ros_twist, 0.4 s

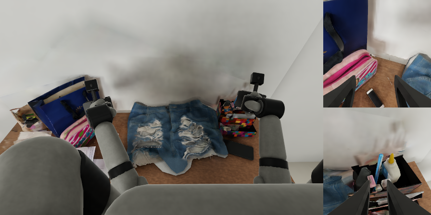R 596 -308 209, 82 -18 -54, -24 -97 -4, 22. L 558 318 204, 80 23 -56, 31 -95 4, 49. Base. Camera 62 60 687, 70 0 -71, 0 -100 0

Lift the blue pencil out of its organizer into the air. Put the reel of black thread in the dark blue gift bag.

right_twist: {linear: {x: 0.054, y: -0.008, z: -0.035}, angular: {x: 0.15, y: 0.12, z: -0.23}}
right_gripper: {position: 0.022}
left_twist: {linear: {x: -0.044, y: -0.049, z: -0.227}, angular: {x: -0.22, y: 0.62, z: 0.33}}
left_gripper: {position: 0.050}
cmd_vel: {linear: {x: 0.000, y: 0.000}, angular: {z: 0.000}}
